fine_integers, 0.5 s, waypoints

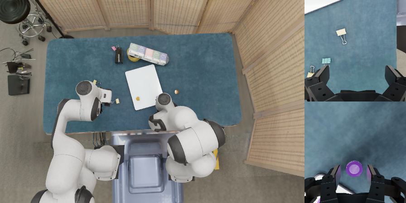R 324 -110 32, 0 0 -100, -81 58 0, 42. L 322 249 239, 0 0 -100, -100 3 0, 85. Camera 101 -50 1427, 19 0 -98, 3 -100 0
32423,-10990,3153,14306,-27938,18,4174,32237,24942,23896,-21910,22514,19,8470

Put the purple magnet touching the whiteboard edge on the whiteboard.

32401,-10880,2128,14302,-27938,6,4159,32238,24942,23897,-21912,22512,19,8493
